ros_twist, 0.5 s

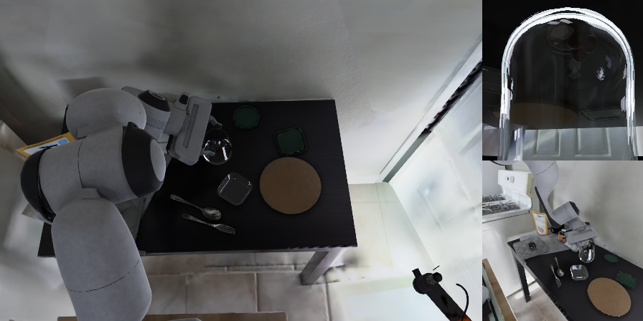R 580 -87 107, -16 -85 -50, 98 -18 -1, 73. Camera 13 -170 1126, 44 0 -90, 0 -100 0

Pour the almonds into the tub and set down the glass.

twist: {linear: {x: -0.005, y: -0.001, z: 0.039}, angular: {x: 0.02, y: 0.00, z: 0.00}}
gripper: {position: 0.063}
